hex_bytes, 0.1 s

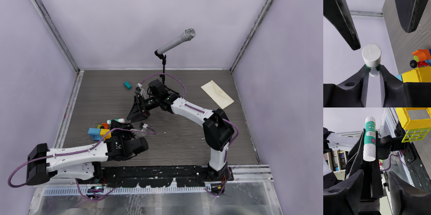R -132 729 370, -92 29 -27, 25 95 16, 40. L -206 739 349, -24 21 95, 22 96 -16, 19. Camera 951, 2 86 51, 100 -2 0

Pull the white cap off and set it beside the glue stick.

8027FB801800800800907800800800800800800FFF
